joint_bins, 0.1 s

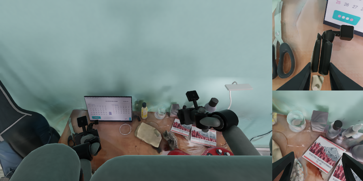R joints 24 35 -1 -140 34 62 15, 445 -183 152, 63 13 -77, 19 -98 0, 72. L joints 42 8 14 -129 11 43 8, 386 307 49, 65 26 -72, 36 -93 -1, 28. Torso joints 616. Base. Camera 63 61 714, 69 0 -72, 0 -100 0

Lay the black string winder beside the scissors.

128 128 128 128 128 128 128 203 127 128 128 132 128 125 128 61 128 128 128 128
